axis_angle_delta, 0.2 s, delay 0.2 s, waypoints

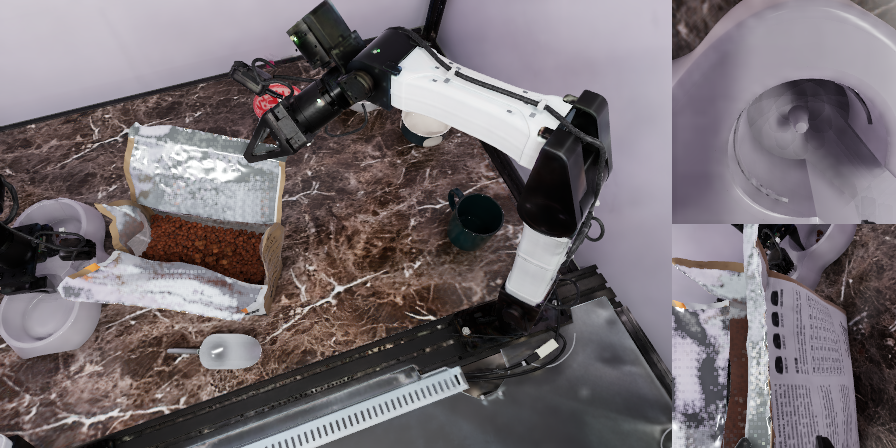R 321 -47 260, -4 85 -52, 65 -38 -66, 31. L 349 371 32, -3 -6 -100, -99 14 2, 69. Camera -72 -34 790, 41 -15 -90, -32 -95 1

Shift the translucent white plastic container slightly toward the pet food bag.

right position: -0.2 0.2 0.0; rotation: -0.16 -0.12 0.98 0.8
left position: 0.2 0.0 0.2; rotation: -0.87 -0.21 0.45 1.4; gripper: 5.2
